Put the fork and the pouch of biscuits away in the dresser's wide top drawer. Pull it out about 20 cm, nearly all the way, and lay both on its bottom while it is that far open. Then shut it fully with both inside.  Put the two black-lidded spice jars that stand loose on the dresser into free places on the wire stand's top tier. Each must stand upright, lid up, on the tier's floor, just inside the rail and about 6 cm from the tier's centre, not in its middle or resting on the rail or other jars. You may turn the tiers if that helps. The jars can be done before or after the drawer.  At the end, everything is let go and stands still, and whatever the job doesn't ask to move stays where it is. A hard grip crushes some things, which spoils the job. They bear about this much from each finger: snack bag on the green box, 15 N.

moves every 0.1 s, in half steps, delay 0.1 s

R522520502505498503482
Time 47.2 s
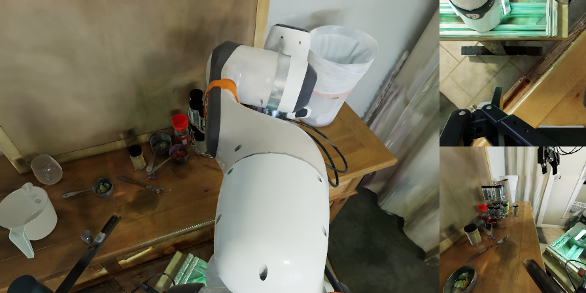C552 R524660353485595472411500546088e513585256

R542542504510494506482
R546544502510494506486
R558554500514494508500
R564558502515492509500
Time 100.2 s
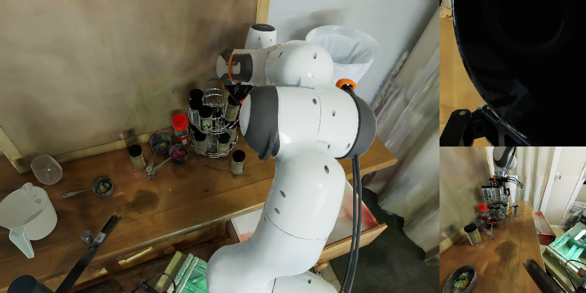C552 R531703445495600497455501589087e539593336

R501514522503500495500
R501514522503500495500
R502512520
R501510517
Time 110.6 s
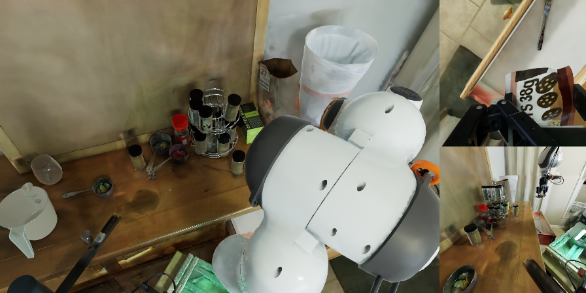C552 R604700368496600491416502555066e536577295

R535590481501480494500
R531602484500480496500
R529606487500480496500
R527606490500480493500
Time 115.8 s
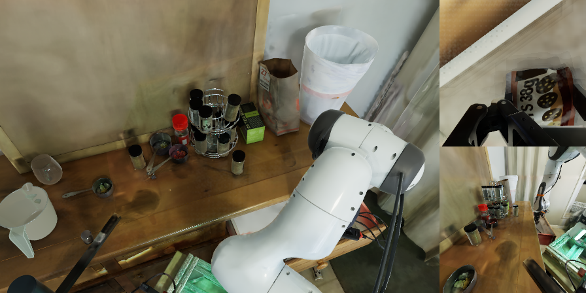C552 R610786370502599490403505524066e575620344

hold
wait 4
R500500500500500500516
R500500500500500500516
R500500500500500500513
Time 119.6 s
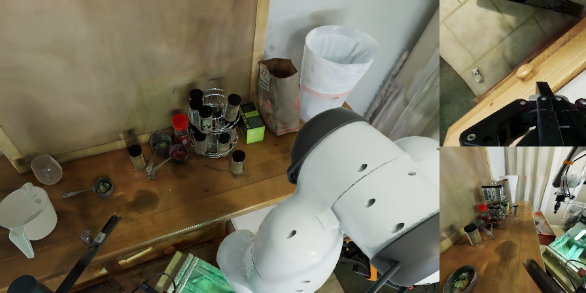C552 R600737327479598506407478529000e549580298

R519598488519504530500
R528610496517504529500
R532618501517504526500
R531622507518504525500
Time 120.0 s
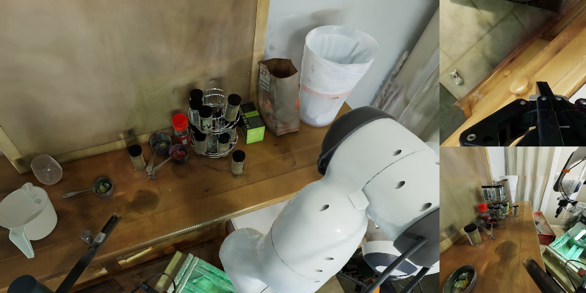C552 R599748322466593516412463528000e562585304

R528596512513502517500
R525596517509502512500
R523598523506502506500
R520602529505502503500
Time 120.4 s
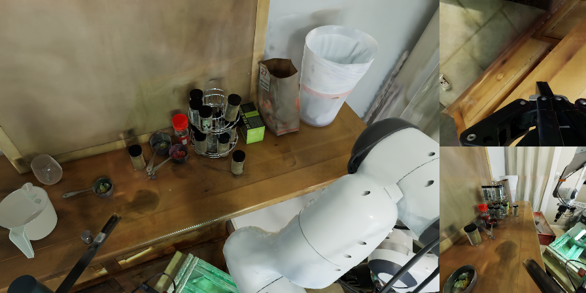C552 R599761321458588520416454528000e577596310

R515596537
R512590542
R509568547
R509548550
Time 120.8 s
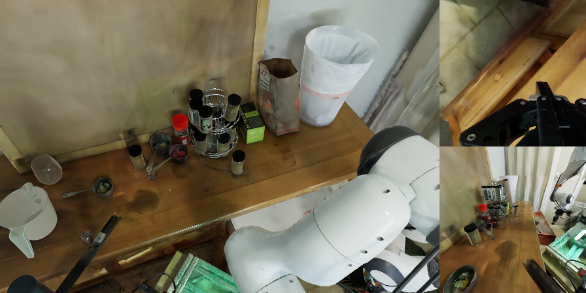C552 R598772327455587521417451527000e585604314

R509532550501502494500
R509524550501502494500
R506520552501502494500
R501520557
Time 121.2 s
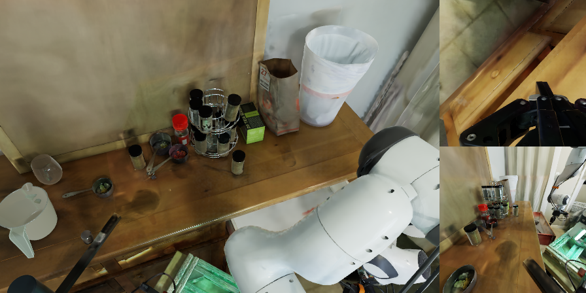C552 R596773331455587522417451526000e586606316

R493520577
R484520596
R488520589498504496500
R483520597498506496500
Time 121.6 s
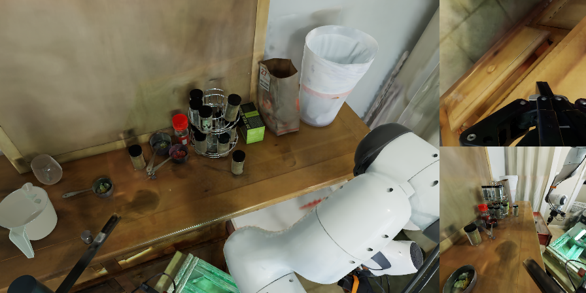C552 R593773340456587522416451524000e584606319

R482520604497506498500
R484520596498506499500
R481520601498506499500
R480520607499506497500
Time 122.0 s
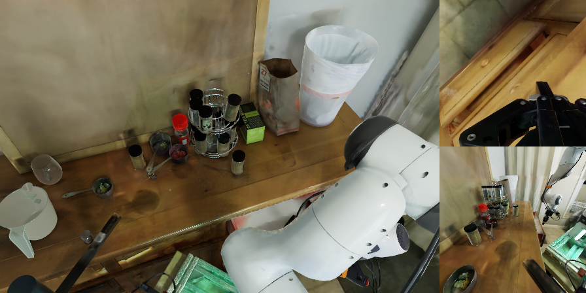C552 R589773351456587521416452524000e582607323

R482520599499506497500
R479520604499506497500
R479522609501508498500
R481522601501508498500
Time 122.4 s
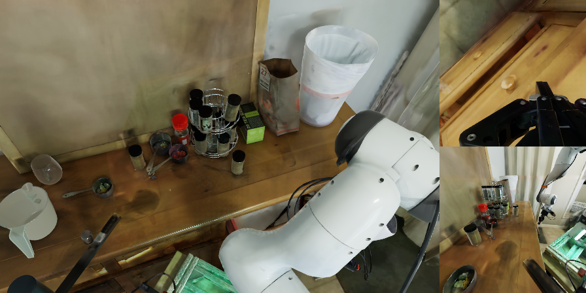C552 R586773361456588520416452524000e580607327

R479522604501508498500
R481522601500508500500
R482522596500508500500
R488522582501506498500
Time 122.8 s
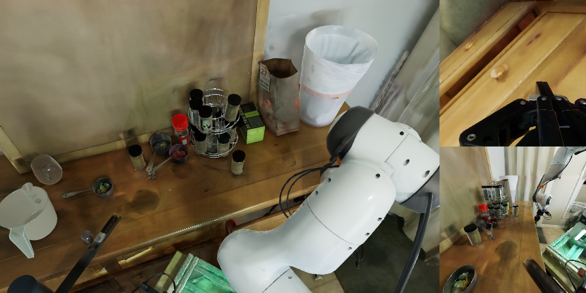C552 R582773372456587521416452524000e578608331

R491522574501506498500
R493522566499508497500
R494522560499508497500
R496522556499508497500
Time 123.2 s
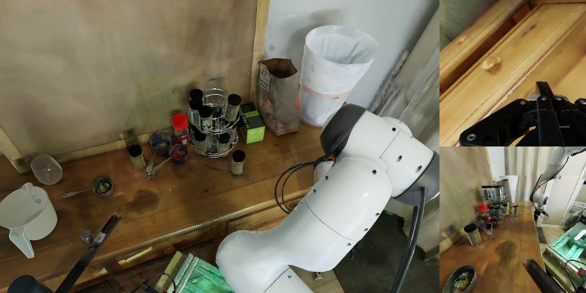C552 R579773379456587521416452524000e576609334

R497522552501508498500
R498522550501508498500
R500500500500500500500
R500500500
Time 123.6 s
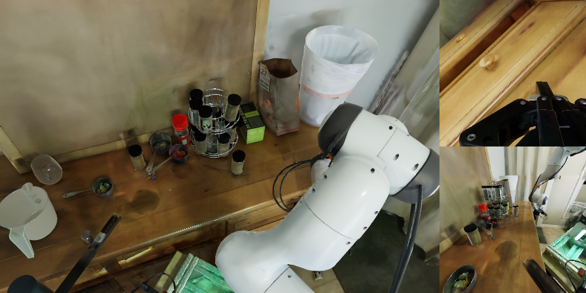C552 R578773381456588520415452524000e575610335

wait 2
R502500492
R507500485
R510468471501494498500
R518436459503490495500
R519394449503480490500
R517360440507472488500
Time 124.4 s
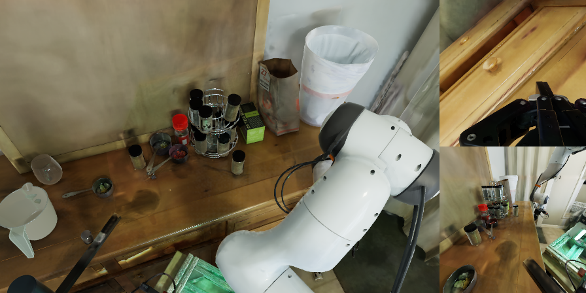C552 R580770377457588519414454522000e574606332

R510338441508466486500
R501330440508462484500
R489326449508460484540
R476328458507460481540
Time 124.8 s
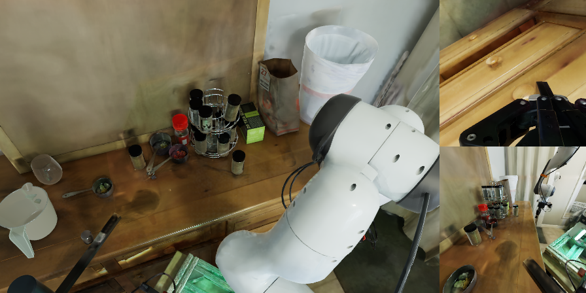C552 R584747368461591514408461502003e560590318

R455334482507460481540
R438340502508460479540
R426372526507464481540
R423404542508468484533
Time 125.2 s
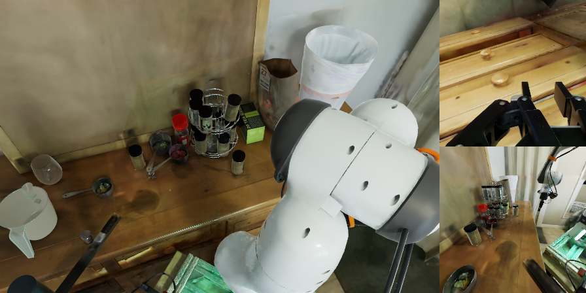C552 R579728367467594509407469482038e543580304

R422430551507470485523
R443458540503480490514
R447464545502480492500
R447466550503480490500
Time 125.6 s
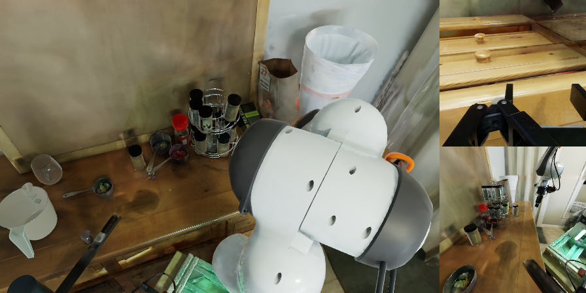C552 R568717374474596508409478466066e531577295

R439462559503476490500
R449466553503482490500
R446460559503482490500
R444454562506480490500
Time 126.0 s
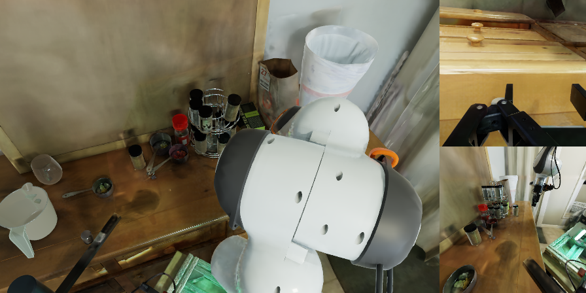C552 R560714378477597506412482456066e528577293

R437450569506478490500
R448456560505482491500
R443454559504482493500
R439452559504480493500
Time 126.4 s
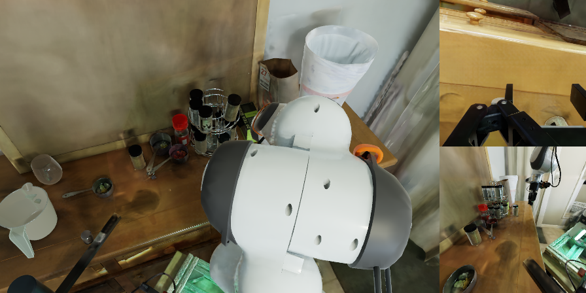C552 R551709386483598506417489445066e524577291

R430446563504478493500
R440454553503484495500
R436450552503484495500
R433448553502482492500
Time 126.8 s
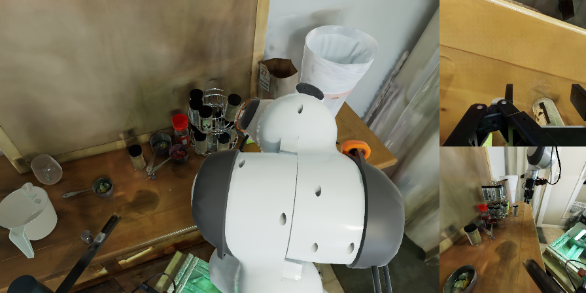C552 R543703392487599506423494436066e522577290

R424444557502480492500
R435452550503484495500
R436458548502486497500
R444468543502488497500
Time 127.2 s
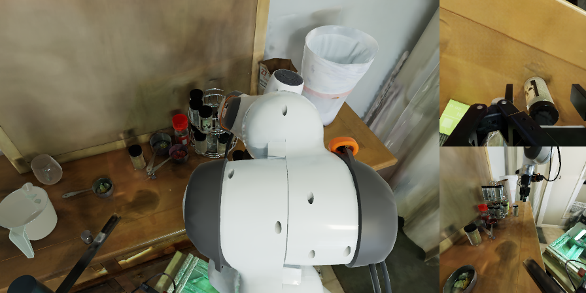C552 R535698397491599507429498430066e520577289

R444472543501490498500
R447476541501492498500
R454480538500494500500
R464492532
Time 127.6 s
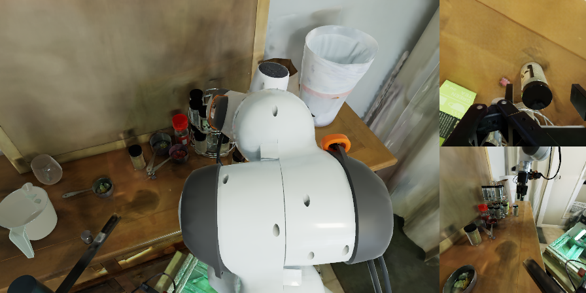C552 R529696400494599508433501426066e519577288

R471502529
R475510529
R475514529
R476516532
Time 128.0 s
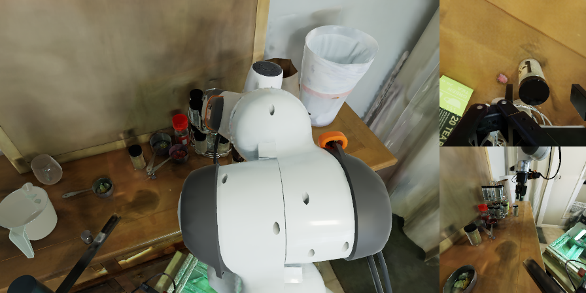C552 R527697400494600507434501425066e520577289

R476516537
R477512538
R479506539
R480500537
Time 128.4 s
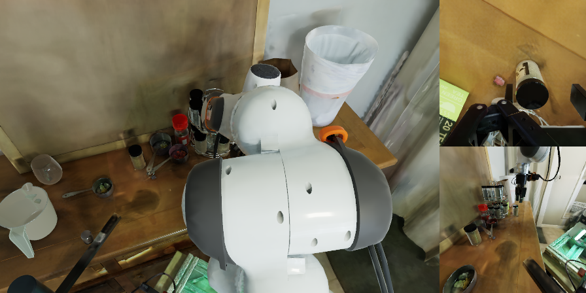C552 R526699400494600505434500425066e520577291

R481498535
R481496535
R481496535
R484498530
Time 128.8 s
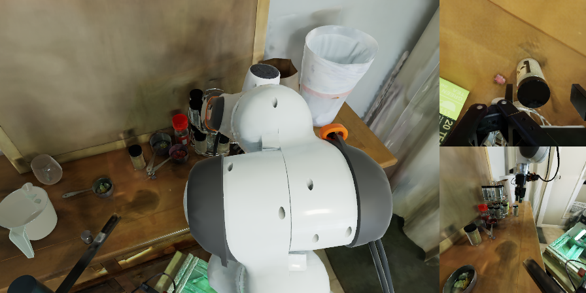C552 R525699401494600506434500425066e521577292

R489500522
R496502511
hold
hold
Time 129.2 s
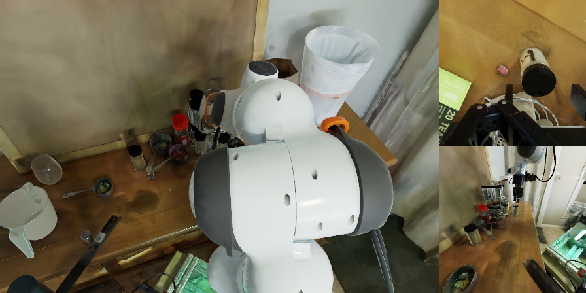C552 R523699405492599507434500425066e522577295

R502498497
R503496495
R503496495
R503496495
R503496495
R503496495
R503496495
R503498495
R503498495
R501500494
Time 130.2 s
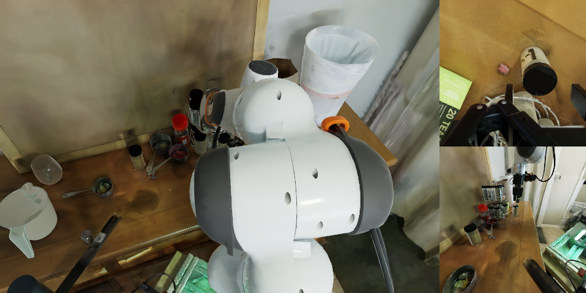C552 R523699405492599507434500425066e522577295

R501502494
R501502494
R500502496
hold
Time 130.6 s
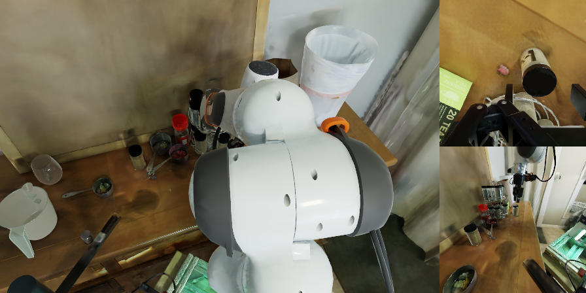C552 R524699405492599507434500425066e522577295

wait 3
R497506501
R496512500
R496518500
R496518502500498500500
R497520505
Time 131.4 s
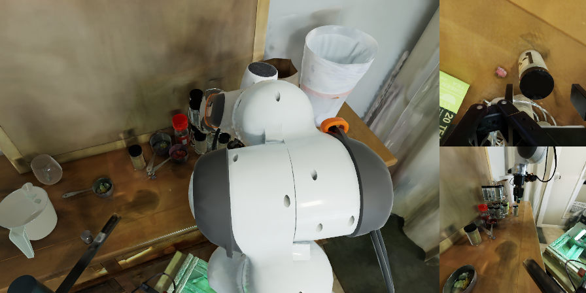C552 R523700404493600506434500425066e522577295

R497524510
R496528511
R494526513
R494528513
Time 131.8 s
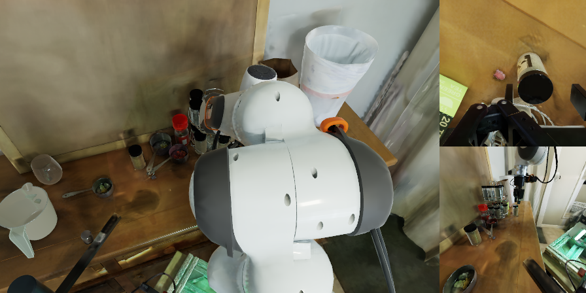C552 R523701403493600506434500425066e522577295

R493528515
R493530515
R492528514
R492528514
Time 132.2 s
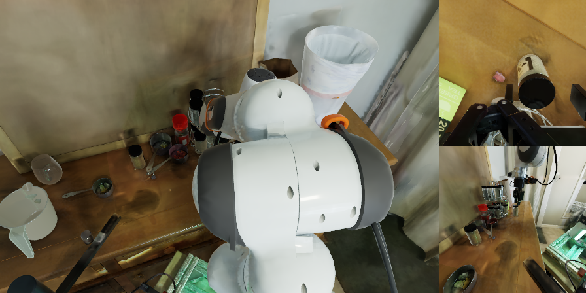C552 R523704403493600506435500424066e523577297

R492528514
R492530514
R492528514
R492522514
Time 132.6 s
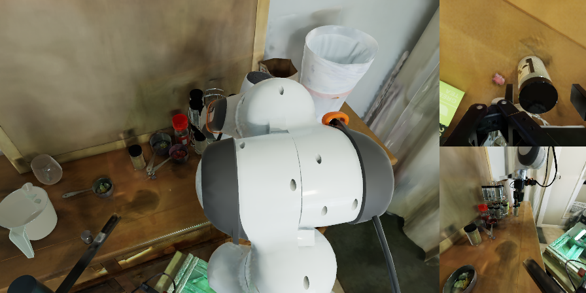C552 R523706403493600506435500424066e524577299

R492518514
R492514514
R492510514
R493510512
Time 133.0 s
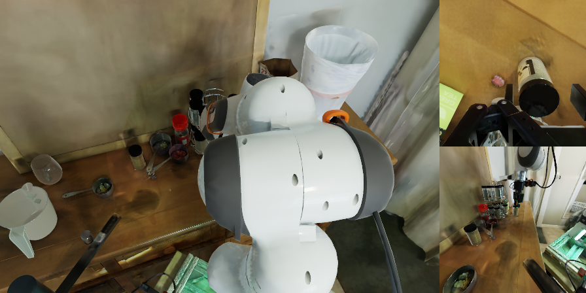C552 R523708403493600506435500424066e524577300

R493510512
R494510510
R497508510
R500504507
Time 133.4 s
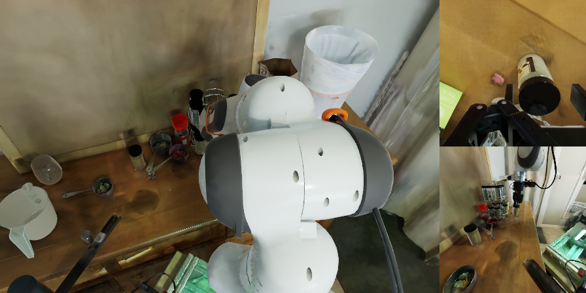C552 R522709404493599507434501424066e525578301

R503500507
R504496505
R502496504
R501496503
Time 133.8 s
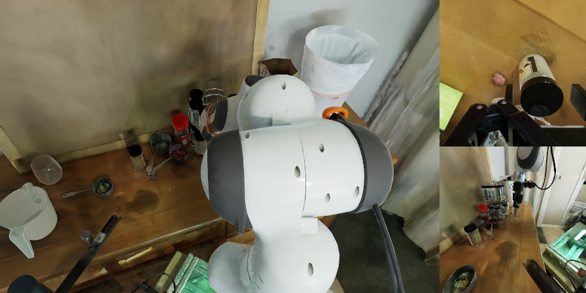C552 R522709405493599507434501425066e525578302

hold
hold
hold
hold
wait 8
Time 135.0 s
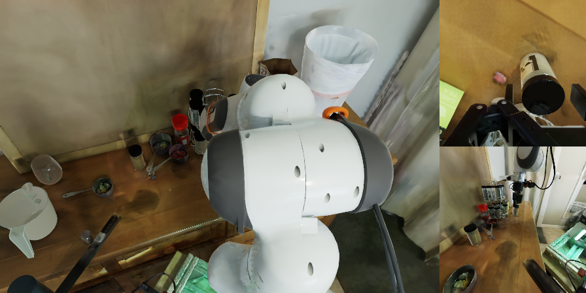C552 R522709405492599507434500425066e525578302

hold
hold
R500500500500498500460
R501500498500498500460
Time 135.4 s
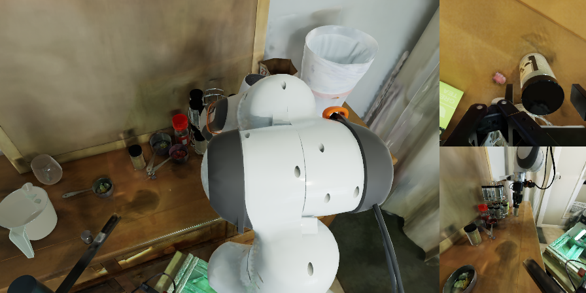C552 R522709405492599507434500425064e525578302

R501500498500498500464
R500500500500498500474
R500500500500498500482
R500500500500500500482
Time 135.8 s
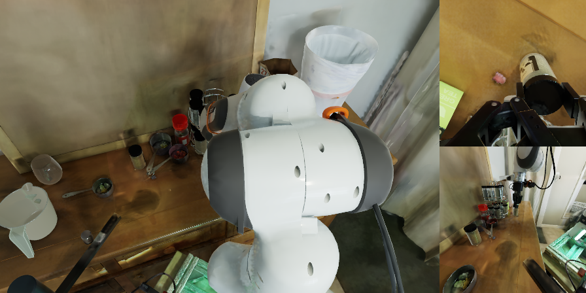C552 R522709405492599507434500425045e525578302

R500500500500500500482
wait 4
R500468500
R502434501
R517400522500506500490
R535374540503512499490
R552376564503526499490
